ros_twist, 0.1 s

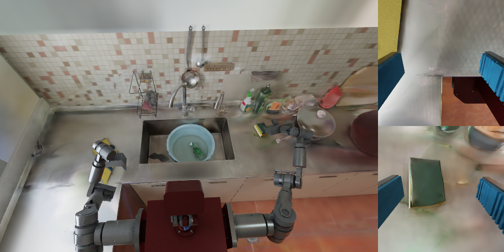R 622 -597 319, 65 -4 -76, 15 -97 18, 74. L 376 388 291, 3 -2 -100, 2 -100 2, 74. Camera -97 -2 1413, 56 -3 -83, -5 -100 1

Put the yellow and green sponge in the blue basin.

right_twist: {linear: {x: 0.006, y: 0.006, z: 0.017}, angular: {x: 0.07, y: -0.04, z: 0.00}}
right_gripper: {position: 0.074}
left_twist: {linear: {x: 0.000, y: 0.000, z: 0.000}, angular: {x: 0.00, y: 0.00, z: 0.00}}
left_gripper: {position: 0.074}
